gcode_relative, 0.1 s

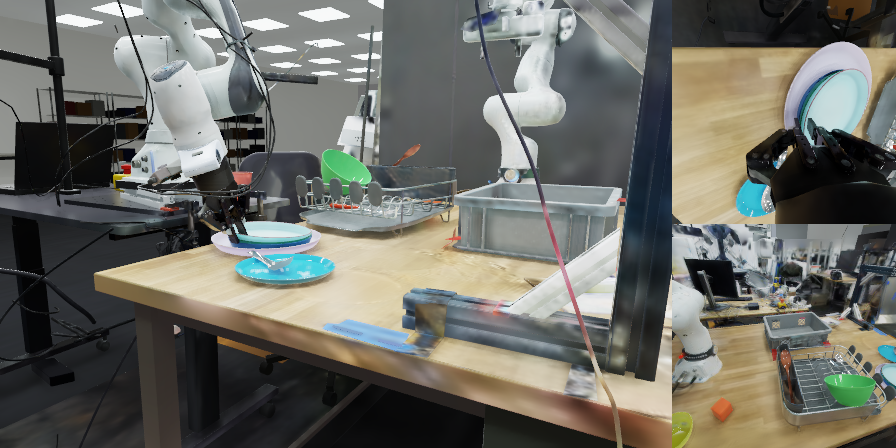R 421 -192 43, 6 39 -92, 10 91 40, 20. Camera 1098 -900 237, -52 84 -18, 85 53 0

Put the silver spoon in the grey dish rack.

G91 G1 X0.0 Y0.0 Z0.0 A0.0 B0.0 C0.0 S20.0
